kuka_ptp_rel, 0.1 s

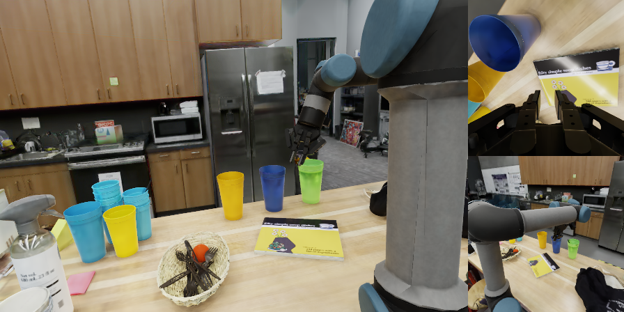R joints -198 -86 92 -84 -67 23, 521 68 206, -7 43 -90, -70 -66 -27, 20. Camera -202 454 433, 94 -24 -25, -27 -96 -8

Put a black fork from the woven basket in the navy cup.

PTP_REL {A1 2.19, A2 -3.25, A3 4.03, A4 -3.54, A5 -0.29, A6 -2.01}
